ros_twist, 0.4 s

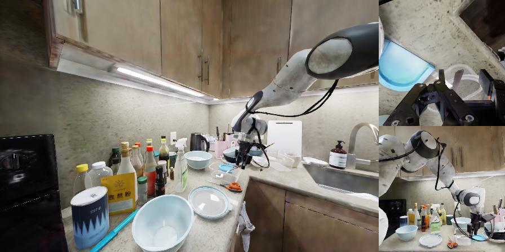R 626 -131 74, 7 20 -98, -94 33 0, 55. Camera 176 480 391, 89 -46 -7, -46 -89 0

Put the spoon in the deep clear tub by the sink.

twist: {linear: {x: -0.001, y: 0.000, z: -0.001}, angular: {x: 0.00, y: 0.00, z: 0.00}}
gripper: {position: 0.055}
